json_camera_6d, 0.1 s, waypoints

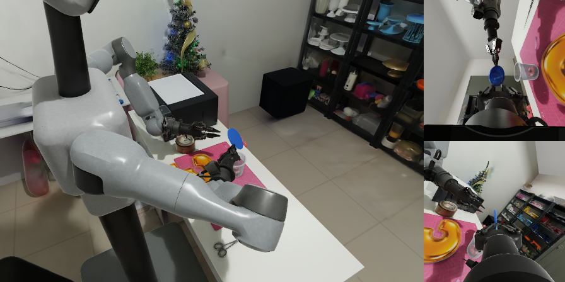R 90 20 1118, 24 -51 82, 76 -42 -49, 7. L 28 -33 1195, 98 14 -16, 0 77 64, 23. Camera 926, 0 -77 -64
{"right": {"position": [0.090, 0.020, 1.118], "rotation": [-0.599, -0.746, -0.290, 0.763, -0.422, -0.490], "gripper": 0.007}, "left": {"position": [0.028, -0.033, 1.195], "rotation": [-0.207, 0.627, -0.751, -0.004, 0.767, 0.642], "gripper": 0.023}}

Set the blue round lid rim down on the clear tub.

{"right": {"position": [0.090, 0.054, 1.130], "rotation": [-0.835, -0.544, -0.081, 0.484, -0.658, -0.577], "gripper": 0.000}, "left": {"position": [0.028, -0.033, 1.194], "rotation": [-0.205, 0.624, -0.754, 0.003, 0.770, 0.637], "gripper": 0.024}}
